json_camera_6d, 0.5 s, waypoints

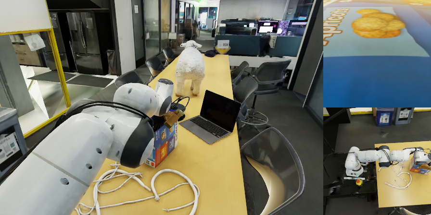R -39 152 1051, -17 79 58, -51 44 -74, 30. Camera 706, -1 -90 -44
{"arm": {"position": [-0.039, 0.152, 1.051], "rotation": [0.842, 0.423, -0.335, -0.513, 0.437, -0.739], "gripper": 0.030}}

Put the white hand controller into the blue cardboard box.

{"arm": {"position": [-0.033, 0.165, 1.067], "rotation": [0.852, 0.404, -0.334, -0.506, 0.469, -0.724], "gripper": 0.000}}
